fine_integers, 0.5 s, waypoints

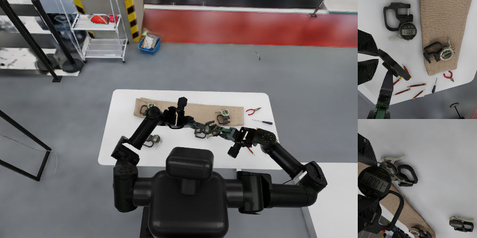R 440 -197 132, 46 56 -69, 22 68 70, 56. L 438 -96 185, 12 -69 -71, -25 -71 65, 7. Camera -153 37 1304, 50 0 -86, 2 -100 1
44037,-19663,13196,5403,25360,9919,5576,43784,-9613,18492,23660,-2484,2681,675

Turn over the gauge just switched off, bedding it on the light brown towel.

47035,-17245,16097,902,23195,10370,1495,45779,-8809,20436,23624,194,1459,8901
